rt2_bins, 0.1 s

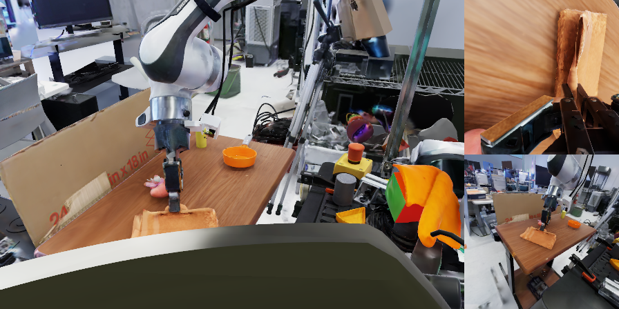R 556 148 39, -30 50 -81, -42 69 58, 9. Camera 195 624 475, 38 -79 -48, -90 -44 0

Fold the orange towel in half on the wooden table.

0 128 128 128 128 128 128 254
